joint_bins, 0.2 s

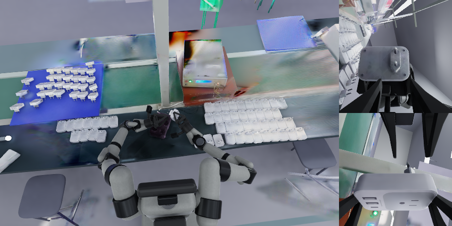R joints -14 52 -44 -113 -67 14 15, 514 -79 195, 84 55 5, -21 22 95, 82. L joints -32 23 -35 -64 88 52 -60, 505 -14 199, 13 -96 26, -21 23 95, 37. Camera -138 -11 1255, 54 -2 -84, -7 -100 -2

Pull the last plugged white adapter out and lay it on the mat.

128 128 128 128 128 128 128 115 123 116 129 139 125 128 129 108
